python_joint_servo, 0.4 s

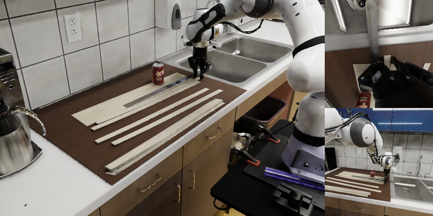R joints -32 50 7 -80 -7 129 -109, 653 -322 211, -1 0 -100, -100 9 0, 38. Camera -171 959 881, 56 -67 -50, -77 -64 0
arm.servo_j([-0.550, 0.874, 0.123, -1.397, -0.123, 2.255, -1.909])
arm.gripper.move(0.038)

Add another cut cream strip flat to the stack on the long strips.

arm.servo_j([-0.553, 0.870, 0.123, -1.426, -0.123, 2.284, -1.906])
arm.gripper.move(0.039)
